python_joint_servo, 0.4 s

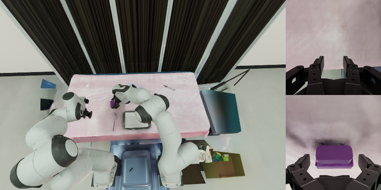R joints 29 50 9 -93 68 144 14, 536 253 23, -9 70 -70, -99 -13 0, 85. L joints -7 -21 35 -159 19 139 -32, 338 410 171, 0 0 -100, -3 -100 0, 36. Camera -106 -43 1213, 53 0 -85, -1 -100 0
right.servo_j([0.497, 0.875, 0.165, -1.622, 1.184, 2.521, 0.241])
right.gripper.move(0.085)
left.servo_j([-0.126, -0.371, 0.614, -2.768, 0.327, 2.434, -0.556])
left.gripper.move(0.036)

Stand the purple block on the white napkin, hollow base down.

right.servo_j([0.497, 0.871, 0.165, -1.628, 1.184, 2.521, 0.241])
right.gripper.move(0.081)
